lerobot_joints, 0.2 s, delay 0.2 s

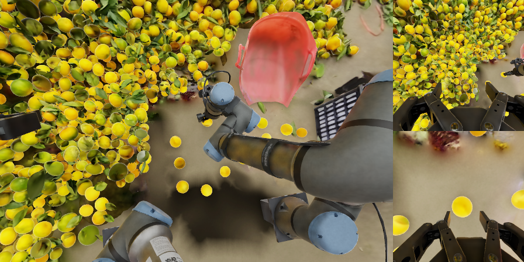R joints -48 -125 -119 -25 89 32, 471 -80 78, 1 0 -100, 16 -99 1, 61. L joints -46 -55 -110 -84 70 41, 380 378 606, 49 -2 -87, -2 -100 0, 88. Camera 239 94 958, 20 -11 -97, -16 -98 8
{"right_j1.pos": -48.3, "right_j2.pos": -125.1, "right_j3.pos": -119.5, "right_j4.pos": -25.2, "right_j5.pos": 89.4, "right_j6.pos": 31.6, "right_grip.pos": 70, "left_j1.pos": -45.7, "left_j2.pos": -54.7, "left_j3.pos": -109.8, "left_j4.pos": -84.5, "left_j5.pos": 69.6, "left_j6.pos": 41.0, "left_grip.pos": 100}

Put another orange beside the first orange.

{"right_j1.pos": -50.7, "right_j2.pos": -120.5, "right_j3.pos": -120.5, "right_j4.pos": -29.0, "right_j5.pos": 87.8, "right_j6.pos": 33.3, "right_grip.pos": 83, "left_j1.pos": -45.7, "left_j2.pos": -54.7, "left_j3.pos": -109.8, "left_j4.pos": -84.5, "left_j5.pos": 69.6, "left_j6.pos": 41.0, "left_grip.pos": 100}
